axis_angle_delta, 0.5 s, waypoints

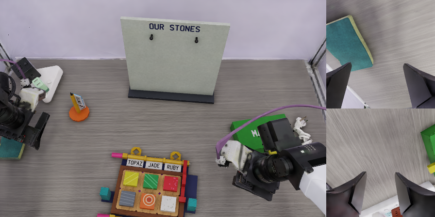R 243 -240 115, 21 26 -94, 93 -35 11, 47. L 391 408 67, 22 -5 -97, -35 -94 -3, 86. Camera -11 2 861, 54 -1 -84, -1 -100 1

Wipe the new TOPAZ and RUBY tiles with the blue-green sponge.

right position: -2.5 -1.9 -1.0; rotation: -0.10 0.46 0.88 14.6; gripper: 4.8
left position: 2.2 5.0 -0.3; rotation: -0.16 -0.25 0.95 17.2; gripper: 8.7
